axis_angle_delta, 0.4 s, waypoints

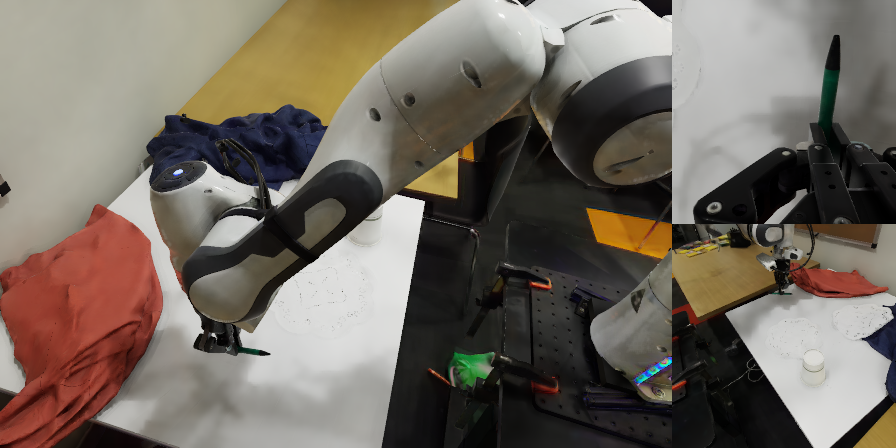R 636 174 81, -14 3 -99, 6 100 2, 10. Camera 409 514 747, 16 -71 -68, -95 -29 9

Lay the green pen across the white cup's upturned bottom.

position: 0.7 -0.7 0.0; rotation: 0.18 0.59 -0.79 22.3; gripper: 0.0
